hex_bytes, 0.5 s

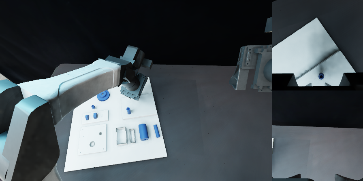R 280 328 232, 6 67 74, 100 0 -8, 73. L -56 505 306, 15 92 37, 89 3 -45, 28. Camera 561, -8 82 56, 100 9 0

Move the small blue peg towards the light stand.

80080080080080080002A7FE7FF7FE8067FD8079EA
